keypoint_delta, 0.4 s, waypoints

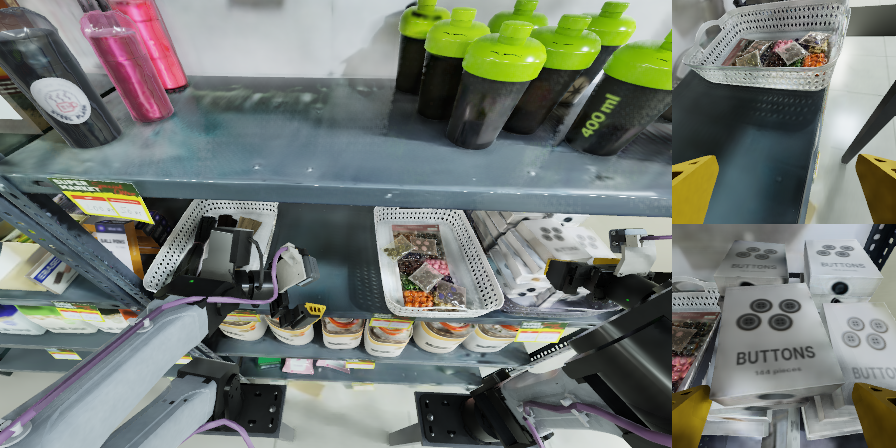R 488 432 287, -3 46 88, 100 1 3, 93. L -43 468 258, 82 49 30, 27 14 -95, 93. Camera 584, 0 74 67, 100 0 0

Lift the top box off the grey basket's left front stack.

R508497512497504496497502499 L500500500
